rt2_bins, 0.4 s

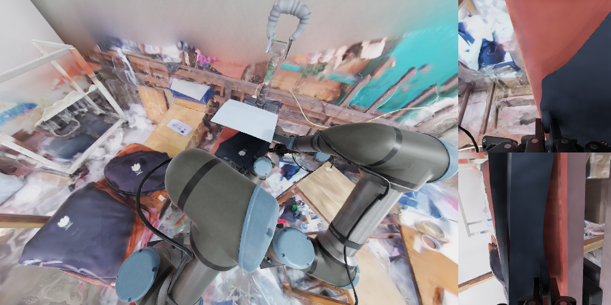R 528 -399 21, 22 88 -43, -28 -37 -89, 9. L 442 -325 37, 51 -39 -77, 59 81 -3, 9. Camera 53 5 747, 55 -12 -83, -12 -99 7

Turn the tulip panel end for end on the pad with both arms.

0 131 127 128 131 127 128 255 130 126 128 128 128 133 255
